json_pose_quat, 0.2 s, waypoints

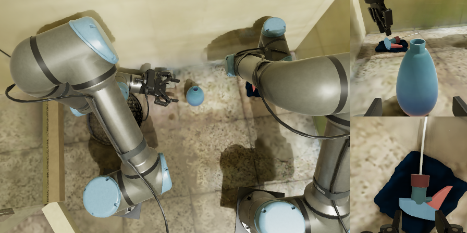R 585 -252 72, -12 -12 -99, -70 71 0, 46. L 451 101 95, 6 -93 -37, -100 -7 1, 88. Camera 78 -6 1171, 23 10 -97, 13 -99 -7
{"right": {"position": [0.585, -0.252, 0.072], "rotation": [0.079, 0.378, -0.922, 0.031], "gripper": 0.046}, "left": {"position": [0.451, 0.101, 0.095], "rotation": [0.384, 0.608, -0.563, 0.408], "gripper": 0.088}}

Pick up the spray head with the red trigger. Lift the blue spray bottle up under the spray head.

{"right": {"position": [0.573, -0.262, 0.066], "rotation": [0.080, 0.364, -0.927, 0.030]}, "left": {"position": [0.451, 0.084, 0.089], "rotation": [0.385, 0.607, -0.563, 0.408]}}
